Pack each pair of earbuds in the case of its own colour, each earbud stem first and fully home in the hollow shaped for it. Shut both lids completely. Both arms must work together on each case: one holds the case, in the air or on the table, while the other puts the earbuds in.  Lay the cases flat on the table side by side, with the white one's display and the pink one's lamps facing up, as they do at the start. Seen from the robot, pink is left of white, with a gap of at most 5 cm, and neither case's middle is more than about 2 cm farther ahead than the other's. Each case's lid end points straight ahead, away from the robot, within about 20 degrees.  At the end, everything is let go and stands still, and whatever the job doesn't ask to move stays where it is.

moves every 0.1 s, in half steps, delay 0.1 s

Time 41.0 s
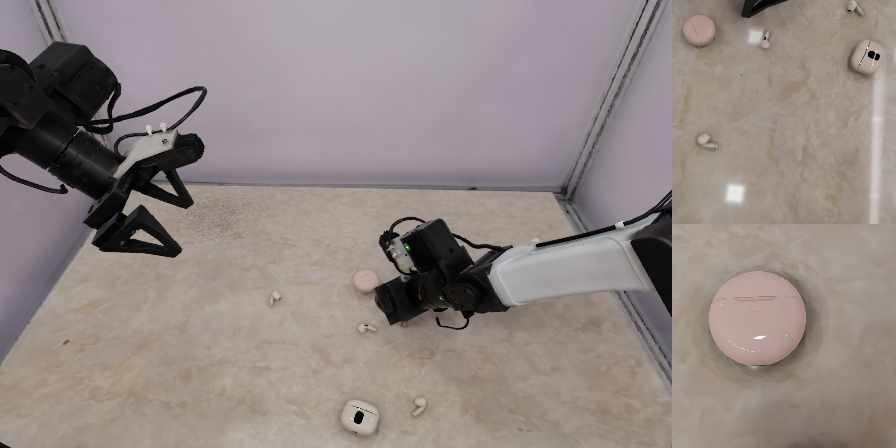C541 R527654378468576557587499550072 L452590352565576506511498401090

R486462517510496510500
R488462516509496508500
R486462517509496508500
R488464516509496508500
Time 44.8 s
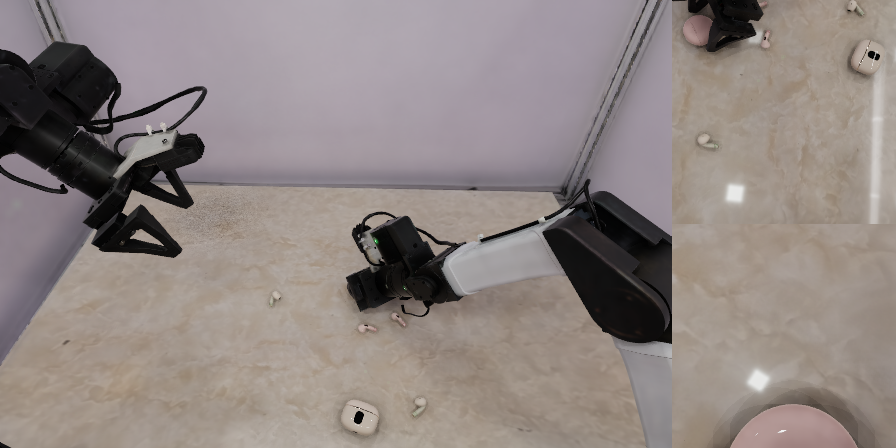C541 R515661391465572560586500551072 L452590352565576506511498401090

R502514504
R501512501
R499504499
hold
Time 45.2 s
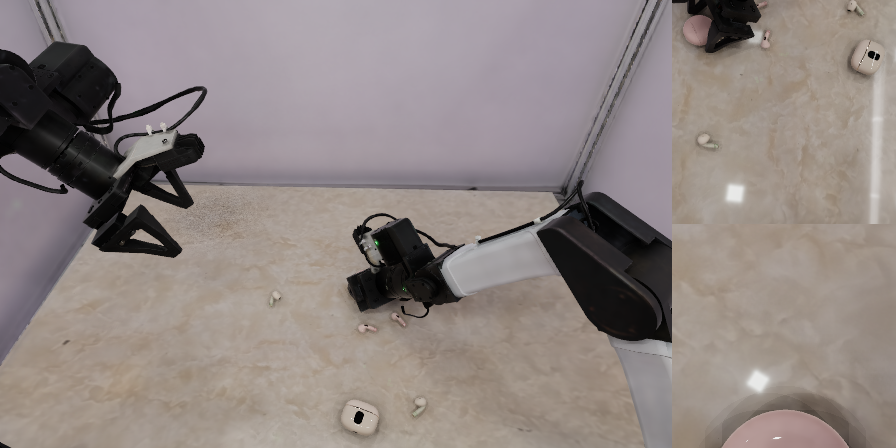C541 R515663392465572560586500550072 L452590352565576506511498401090

R497502497
R500502497
R500502497
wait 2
R501502499499498499492
R501502499499498499492
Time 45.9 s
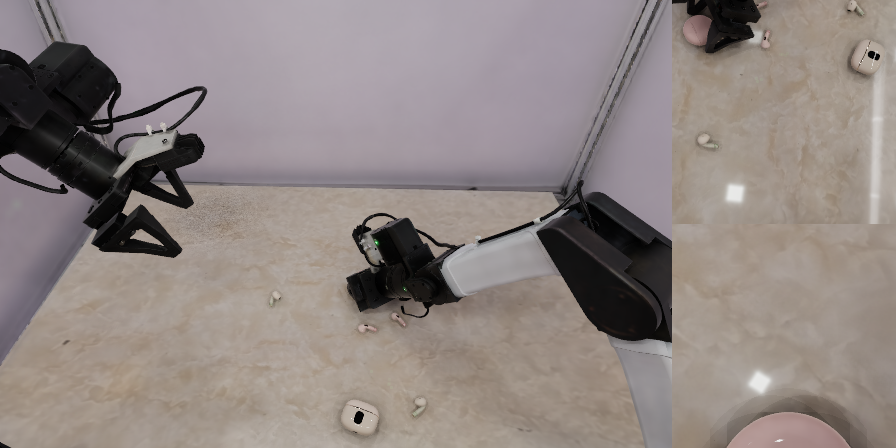C541 R515663392464571560586500551070 L452590352565576506511498401090

R501502499499500499484
R501502499499500499484
R501502499499500499484
R501502499499500499484
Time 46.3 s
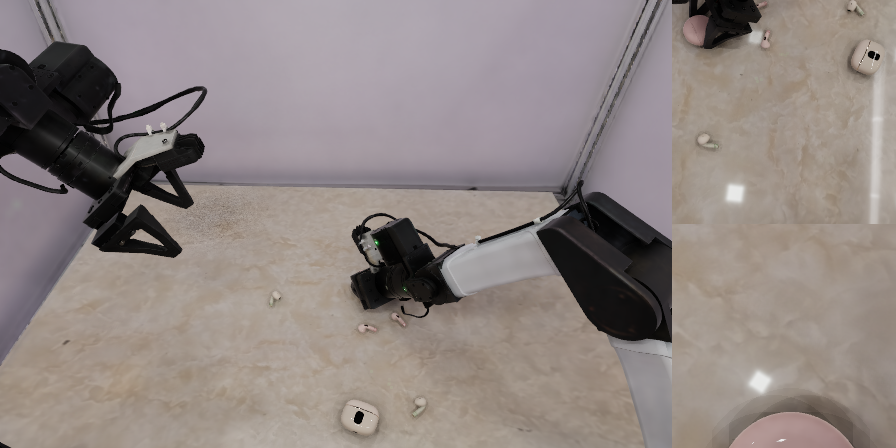C541 R515663392464572560586500552050 L452590352565576506511498401090

R501502499499500499488
R501502499499500499492
R501502499499500499492
R501502499499500499492
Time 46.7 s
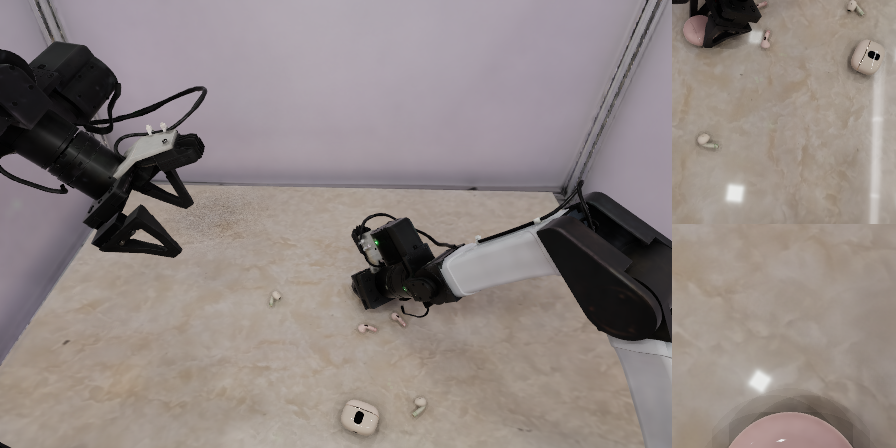C541 R515663392464572560586500552049 L452590352565576506511498401090

hold
hold
hold
R503482497 L521508504502502504460
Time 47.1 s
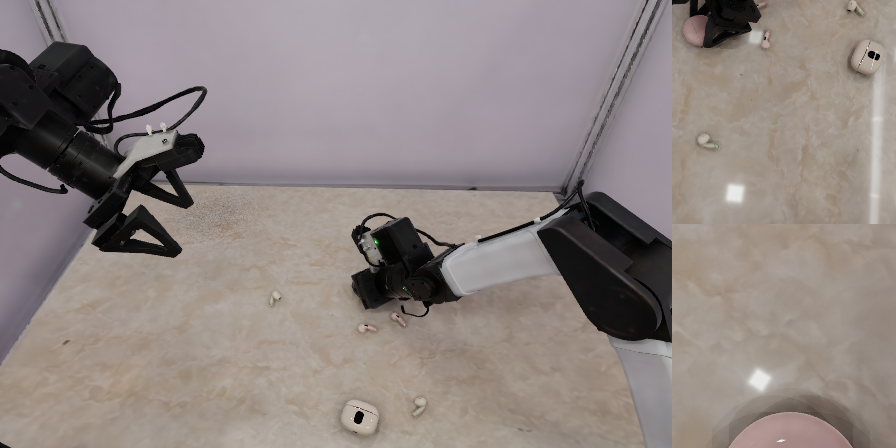C541 R515663392464572559586500552049 L452590352565576506511498401090

R505462494497500497490 L543516507504504507460
R468410502515494517490 L575528491503510514460
R431360509534488534490 L600534476501512520460
R394338488545474554490 L607534450501514523460
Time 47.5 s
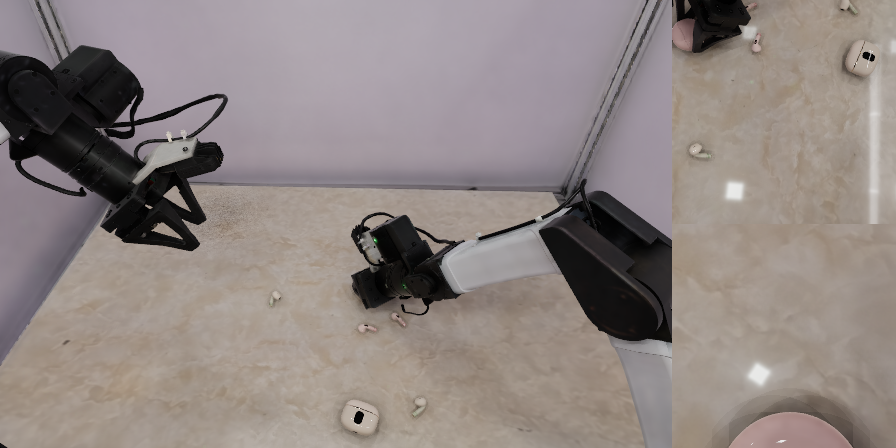C541 R514661392464573558585501552049 L459593350562578502506498400037

R367332466552462568490 L606530437502512524472
R365348419550448572490 L597524435506508522492
R374362389549442571490 L592520438509504522500
R396360369549440571490 L568516460509498517500
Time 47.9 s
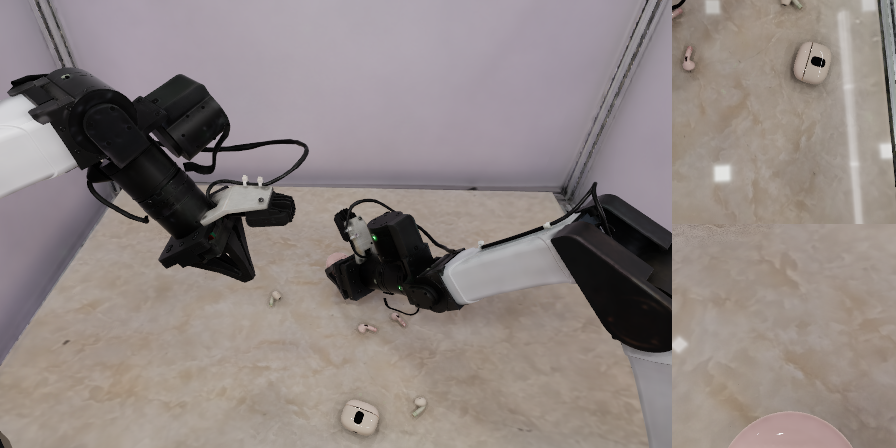C541 R497647384436548560572511568049 L477600335550586492492495400000

R408342358552438573490 L549512477510494512500
R430324352553438575490 L524504498509492505500
R449314344555440573490 L513494507510492501500
R474324338553442569490 L512490508510494498500
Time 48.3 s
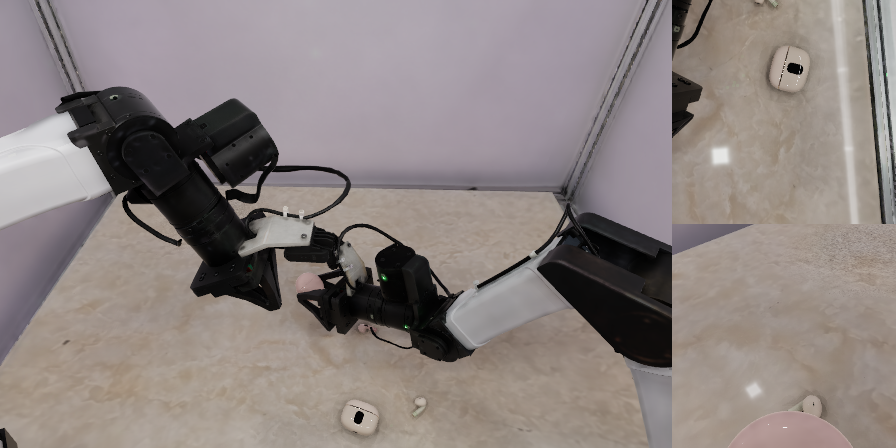C541 R486637365413521544547516587049 L482603331544589493492496400000

R491334332551444565490 L514490502508498497500
R506362336544446555490 L513490501508500497500
R518388344538450547490 L510488504506500497500
R522410378529460536490 L509490505506498497500
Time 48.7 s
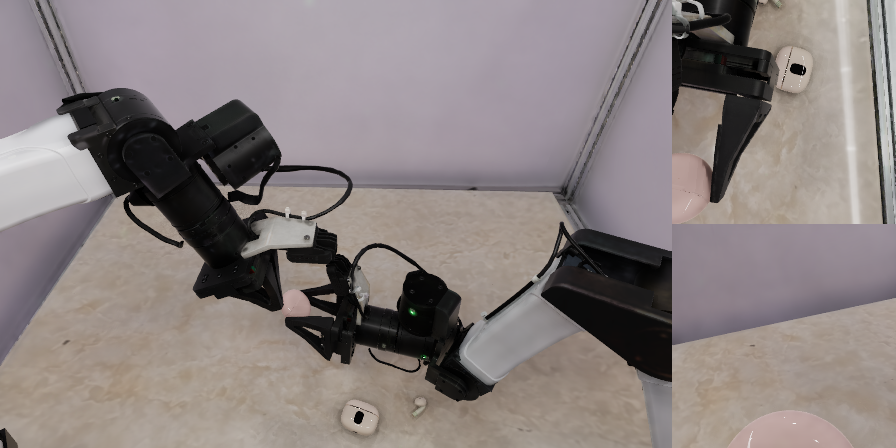C541 R484625343403497522522509597049 L483603330544590493492497400000

R521428405523470528490 L509490505506498497500
R516436436518480522490 L509490505506498497500
R513444452513486518490 L509490505506498497500
R510450460510490515490 L507490504506500497500
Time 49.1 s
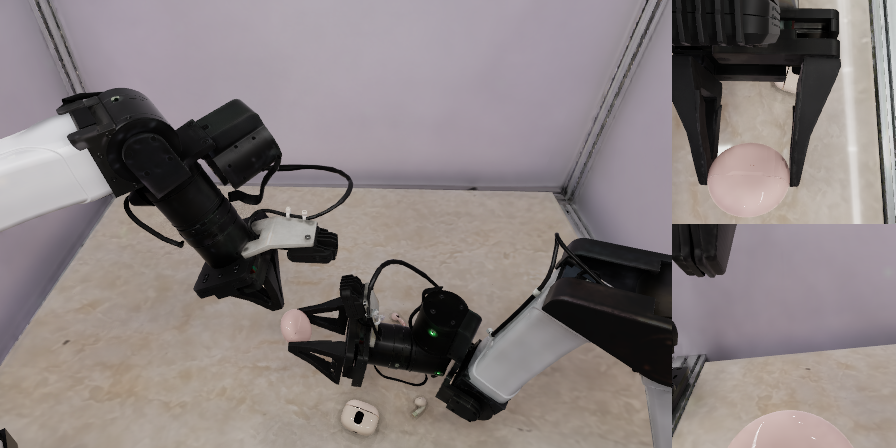C541 R485622335401490511511505599049 L483602330544589494493497400000

R507456463509492514490 L504494504
R509460467507494513490
R510460471507494513490
R512462476506496511490
